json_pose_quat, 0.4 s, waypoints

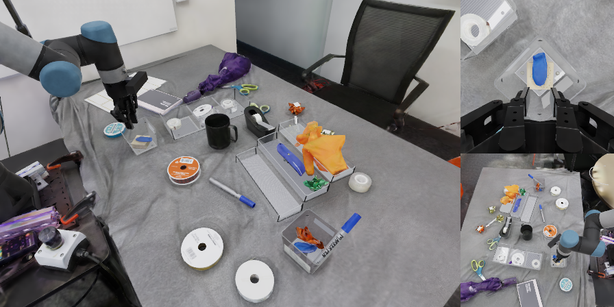R 399 61 108, 0 0 -100, -70 -71 0, 27. Camera 273 -730 604, 40 62 -68, 81 -58 -6
{"arm": {"position": [0.399, 0.061, 0.108], "rotation": [0.001, -0.924, 0.381, 0.003], "gripper": 0.027}}

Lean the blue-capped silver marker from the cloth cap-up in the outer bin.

{"arm": {"position": [0.493, -0.066, 0.110], "rotation": [0.001, -0.885, 0.465, 0.003]}}
